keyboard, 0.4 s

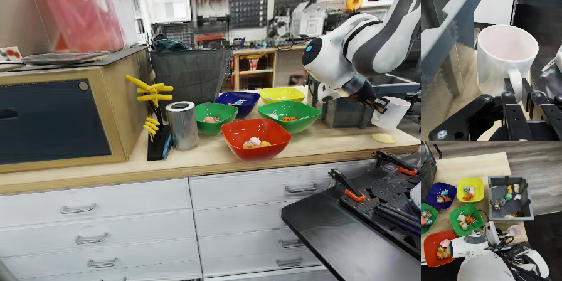R 526 277 659, 80 58 18, 22 0 -98, 14. Camera 398, -3 47 88, 100 7 0

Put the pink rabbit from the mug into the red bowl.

> d1 f19 s7 k2 q3 l5 x14
